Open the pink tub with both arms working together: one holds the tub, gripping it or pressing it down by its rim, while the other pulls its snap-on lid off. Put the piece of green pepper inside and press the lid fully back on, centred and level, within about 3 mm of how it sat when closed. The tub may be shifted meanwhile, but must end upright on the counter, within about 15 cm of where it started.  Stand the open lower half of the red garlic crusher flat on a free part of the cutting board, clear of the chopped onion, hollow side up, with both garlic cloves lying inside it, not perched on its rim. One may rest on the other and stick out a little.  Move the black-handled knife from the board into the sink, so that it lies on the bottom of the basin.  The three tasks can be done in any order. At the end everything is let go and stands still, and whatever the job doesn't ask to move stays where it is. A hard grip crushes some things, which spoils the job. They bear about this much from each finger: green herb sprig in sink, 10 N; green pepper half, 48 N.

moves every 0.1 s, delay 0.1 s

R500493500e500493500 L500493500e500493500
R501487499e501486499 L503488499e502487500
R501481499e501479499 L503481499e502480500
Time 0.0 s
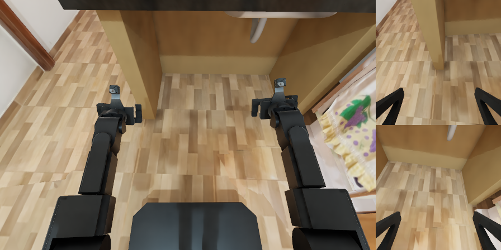C560 R577627352510551585599484498099e582606233 L439631347490555583599511504099e435607230

R501475500e500473500 L502475499e501474500
R501470500e500469500 L502470499e501469500
R501465499e500465499 L502466499e501465500
R501463499e500461499 L502462500e501461500
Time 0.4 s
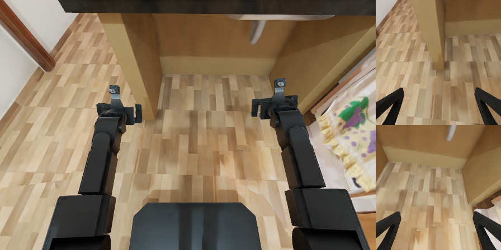C559 R577627353510552585599484499099e582606235 L439630348490555583599511505099e436607231

R500457501e500457499 L502460500e502458500
R501457501e500453499 L501460500e502454499
R502457501e500449498 L501460501e502450499
R502457500e499446498 L502460501e503446499
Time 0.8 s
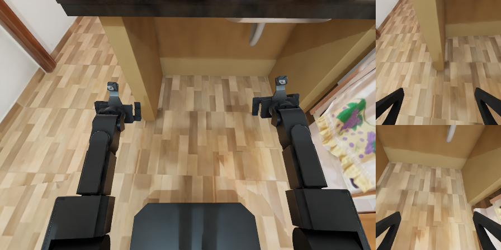C560 R576625351510553584599484498099e581607233 L438627347490555583599511505099e434607230

R502456501e498442498 L503459501e504442499
R502456501e496438498 L503458502e505438499
R502455502e496435498 L502458502e506435499
R502461502e494438498 L502465502e507438499
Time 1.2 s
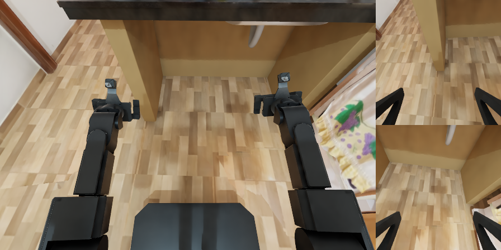C560 R575619351510553584599484498099e581605234 L437622347490556582599511504099e431605231

R502468503e493441498 L503471503e508441499
R503467502e493438497 L503470502e509438499
R503470501e493441497 L503473501e509441499
R503466502e493437497 L503469502e509437499
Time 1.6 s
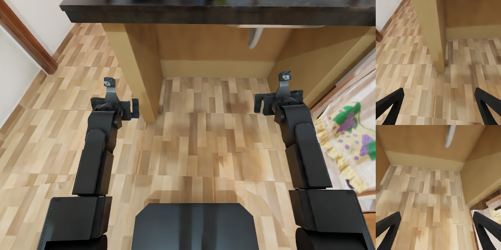C560 R573620354510552585599484498099e579606237 L435623350490555583599511504099e429607234

R503469502e493439497 L503472502e509440499
R503465502e493436497 L503468502e509436499
R502468502e493439497 L503471502e509439499
R502470502e493442497 L503474502e509442498
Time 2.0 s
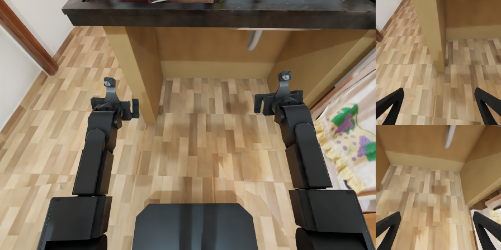C560 R577620351509553584599484500099e585606235 L439623345489555582599511506099e435607229

R502467502e493438497 L503471502e509438498
R503471502e493441497 L503473501e509441499
R502466502e493437497 L503469502e509437499
R503469502e493439497 L503472501e509440498
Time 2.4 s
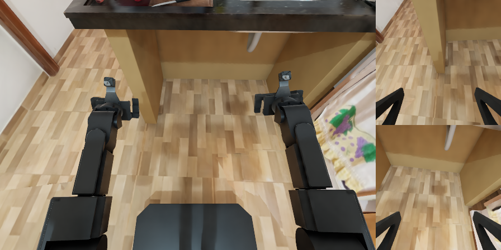C560 R579616354510552585599484498099e586603237 L441619350490555583599511505099e436603234

R502465502e493436497 L503468502e509436498
R502468502e493438497 L503472501e509439498
R502470502e493442497 L503474502e509442498
R502467502e493438497 L503471502e509438499
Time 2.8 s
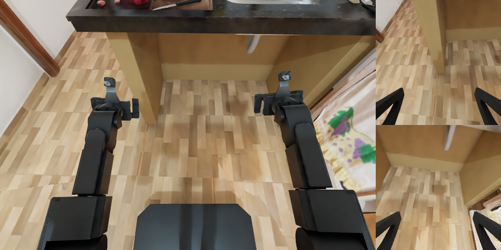C559 R573620353509552585599484499099e580606236 L435622348489555583599511506099e431607232

R503471502e493440497 L503474501e509441498
R502466502e493437497 L503469502e509437498
R503469502e493440497 L503473501e509440498
R502465502e493436497 L503468502e509436498
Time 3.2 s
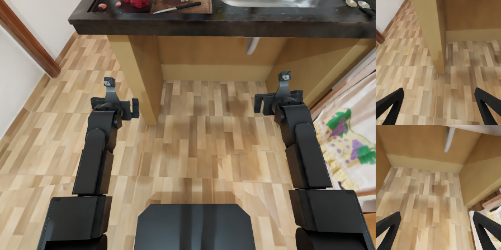C560 R573620351510553584599484498099e580606234 L435622346490555583599511505099e431606230

R503468502e493439497 L503472501e509439498
R502471502e493442497 L503474502e509442498
R503467502e493438497 L503471502e509438498
R503471501e493440497 L503474501e509441498
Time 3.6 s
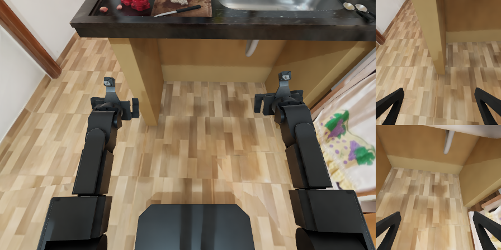C559 R574620353510552585599484499099e582607236 L437623348489555583599511505099e432607232

R503466502e493437497 L503469502e509437498
R503470501e493439497 L503473501e509440498
R503465502e493436497 L503469502e509436498
R503468502e493439497 L503472501e509439498
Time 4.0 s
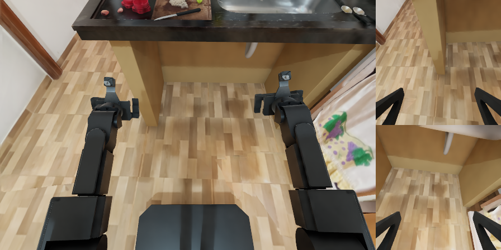C560 R576615349510553584599484498099e582601232 L438617346490555583599511504099e432602229

R502471502e493442497 L503475502e509442498
R503467502e493438497 L503471501e509438498
R503471501e493440497 L503474501e509441498
R502466502e493437497 L503470501e509437498
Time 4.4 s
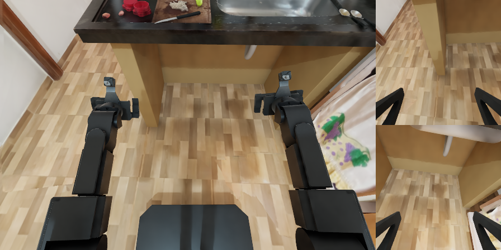C560 R570618351510552585599484499099e577604234 L432621347490555583599511505099e427605230

R503470501e493440497 L503473501e509440498
R502465502e493436497 L503469502e509436498
R503468502e493439497 L503472501e509439498
R502471502e493442497 L503474502e509442498
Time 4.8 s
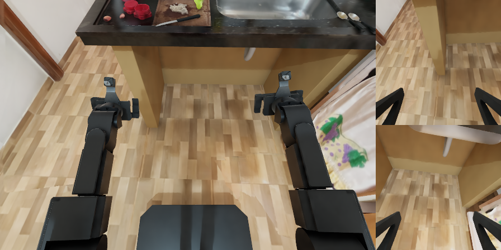C560 R576620348510553584599484498099e582605231 L438622345490555583599511504099e432606228

R503467502e493438497 L503471501e509438498
R503471501e493441497 L502474501e509441498
R503468502e493439497 L503472501e509439498
R503472501e493442497 L502475501e509442498
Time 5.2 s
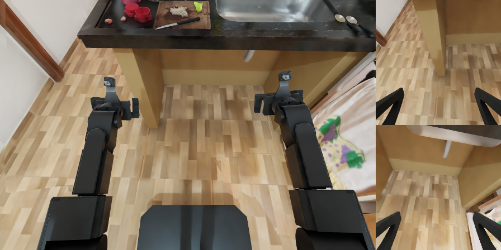C560 R577619351510552585599484499099e584605234 L439621346489555583599511505099e434606230

R503475502e493445497 L503478501e509445498
R503478501e493448497 L502481501e509448498
R502481500e493451497 L502484500e509451498
R502484500e493453497 L502484500e508453498
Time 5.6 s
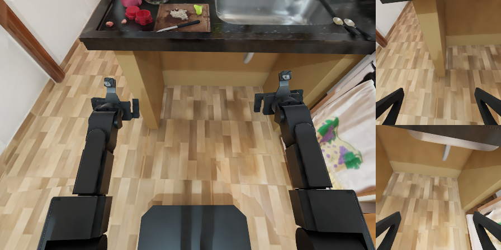C560 R573618354510551586599484498099e580604236 L435622350490554584599511505099e430605233

R502485499e493456498 L502484499e507456498
R501485499e494459498 L501483499e506459498
R501483500e494462498 L501483499e506462498
R500483500e494465499 L502484499e506465498
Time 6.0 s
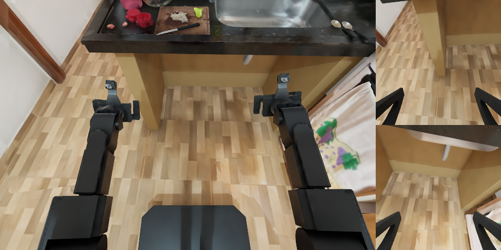C560 R576622352510551585599483498099e581605234 L437626348490555583599511504099e432606231

R500483500e494468499 L502484500e506468499
R498484500e494471499 L501484500e504470499
R498484500e496473499 L499483499e503473499
R499483500e497476499 L499482499e502476499
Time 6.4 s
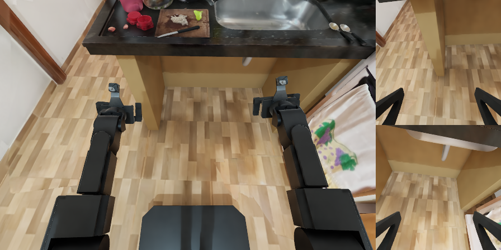C561 R572623355510551585599483499099e578603237 L434627349490555583599511504099e430604232

R500482500e499479499 L499482500e502479499
R499483500e499481500 L499484500e501481499
R499486500e499484500 L499487500e500484499
R499489500e499487500 L499490500e500487500
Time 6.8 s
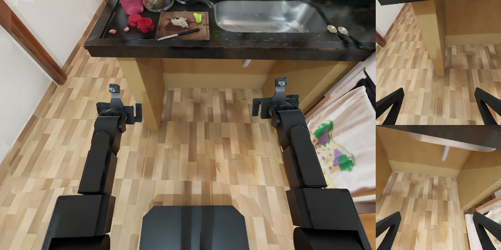C559 R576624356509551585599483500099e582604238 L438628350490555583599511505099e435605233

R499492500 L499493500
R499495500 L499496500
R499497501 L499498500
R499498501
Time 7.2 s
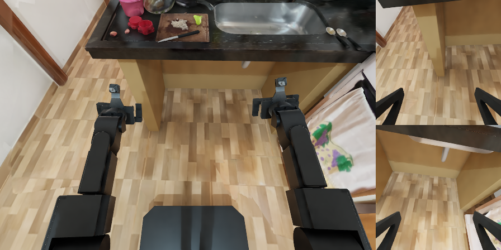C560 R575627354510551585599483499099e581607235 L437631349490555583599511504099e433608232

R499498501
R499498500
R499498500
hold
R499492496498499500500 L503493497498502500500
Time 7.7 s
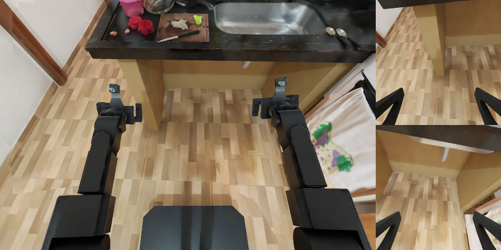C560 R575627354510551585599483499099e581607235 L437631349490555583599511504099e433608232

R498486493495498500500 L506486494495503500500
R498466486492495500500 L515464490493507501500
R498451479489492500500 L523447487491511501500
R504434476489491498500 L525430487492514502500
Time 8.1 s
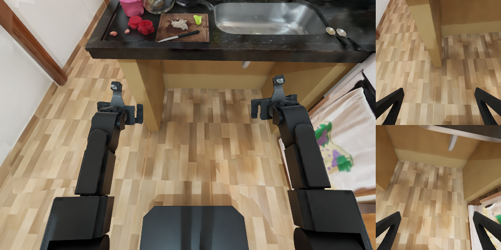C560 R571624348503565576599486507099e582607236 L441628343495567574599510497099e433608232

R505428474488491498500 L529425488491515501500
R500424476489491498500 L530419491492515501500
R499421479489490498500 L531420490492515502500
R499427478489490499500e637383551 L529427487491515502500
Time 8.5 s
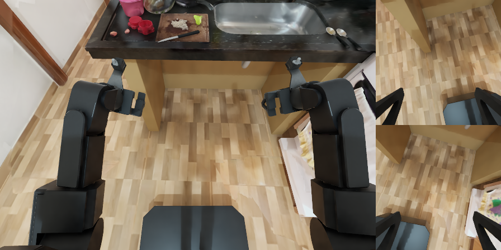C560 R567599334486583554597501523099e600592244 L457601335515583554597498476099e419595248

R509438471485487490500e632350552 L516433483491518511500e378348598
R505448469485488491500e583367542 L515444481490515509500e430364580
R504455475490490492500 L521452478489514506500e469390560
R497473482493493497500 L511466487496510506500
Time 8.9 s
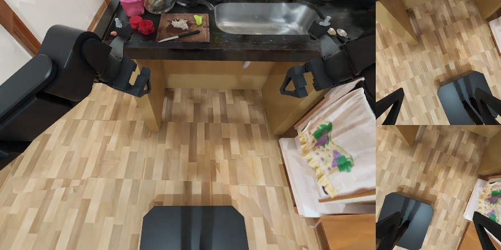C560 R570578326487593535593499536099e633555260 L464579329518591537590500457099e391559274

R498486487495496498500e509465506 L507482492497506503500
R503492492498498498500 L505497492497504502500e499482507
R506492498502499497500 L502494498
R503497496 L499496498
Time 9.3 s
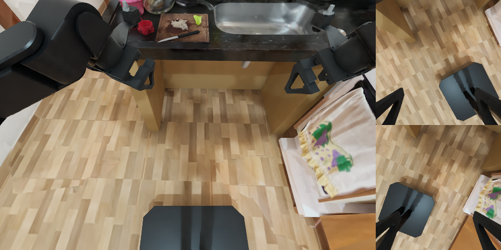C560 R568575323486595529592501539099e635544263 L466575328518592534588500453099e389546281

R502498496 L499499497
R502498496 L500499497
R503498496 L500499497
R503499497 L500498498
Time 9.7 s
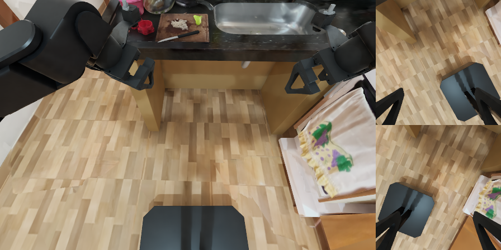C560 R568575322486595530592501540099e636544263 L466575327517593534588501453099e389546281

R502499499 L500498499
L500498500
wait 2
B504502500
B509504500
B514506500
B517507500
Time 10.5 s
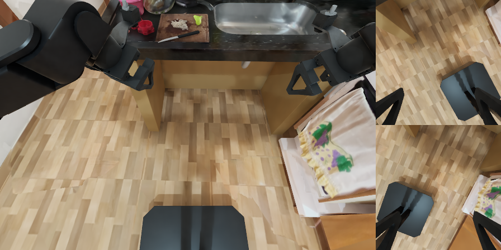C560 R570573321487595530592500540099e637542262 L468573327517593534588501452099e390543281

B519508500
B519508500
B519508500
B519509500
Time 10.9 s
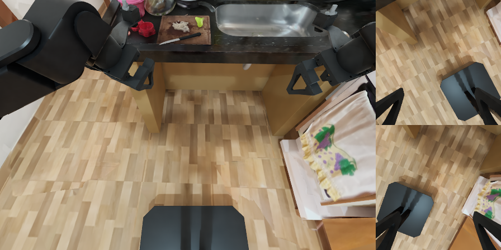C560 R570573320487595530592500540099e637542260 L468573326518593534588501452099e390543280

B519509500
B519509500
B519508500
B519508500
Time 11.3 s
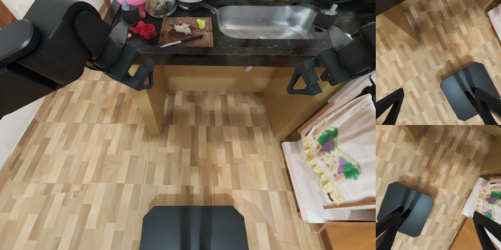C560 R571576322487595530592500540099e638544262 L468576327517593534588501453099e391546281

B519508500
B518508500
B518509500
B519509500
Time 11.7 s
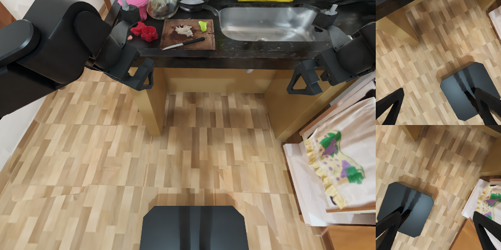C559 R566577321488595530592500539099e633546261 L464577328518593533587501451099e386547283

B519509500
B519508500
B519508500
B519508500
